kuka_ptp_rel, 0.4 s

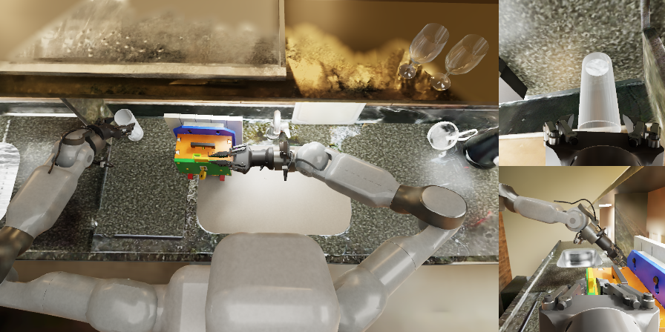R joints 20 36 -74 106 76 11 -32, 415 101 243, 2 99 -14, 100 -3 -2, 18. L joints -30 -9 76 -93 96 -28 -4, 593 431 131, 68 -19 -71, 26 96 0, 76. Camera 50 -5 1217, 33 -1 -94, 1 -100 1

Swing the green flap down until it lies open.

R: PTP_REL {A1 -0.15, A2 0.86, A3 0.03, A4 -0.12, A5 -0.05, A6 -0.07, A7 0.80}
R: GRIP(18.5)
L: GRIP(75.9)
